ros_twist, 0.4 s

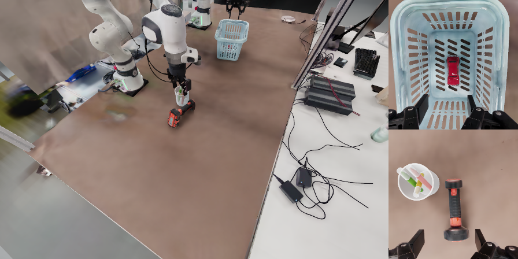R 442 -587 205, 0 1 -100, 96 -26 -1, 76. L 406 214 254, 1 0 -100, -96 -27 -1, 60. Camera 819 -1089 768, -29 48 -83, 87 49 -2

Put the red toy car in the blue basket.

right_twist: {linear: {x: -0.004, y: -0.001, z: 0.002}, angular: {x: 0.00, y: 0.01, z: 0.00}}
right_gripper: {position: 0.076}
left_twist: {linear: {x: 0.000, y: -0.001, z: -0.001}, angular: {x: 0.00, y: 0.00, z: 0.00}}
left_gripper: {position: 0.059}
